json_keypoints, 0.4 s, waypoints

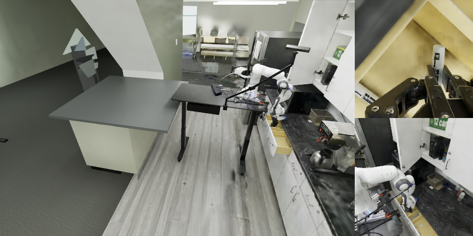R 395 -5 -120, 12 -26 -96, -71 -69 10, 15. Camera -323 -2318 1355, -24 81 -54, 96 28 0
{"arm": {"points": [380.1, 26.3, -5.5, 407.2, 7.1, -122.1, 382.0, -17.4, -118.6]}}

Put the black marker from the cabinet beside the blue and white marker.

{"arm": {"points": [379.9, 26.1, -5.6, 413.5, 13.1, -123.0, 375.9, -23.5, -117.9]}}
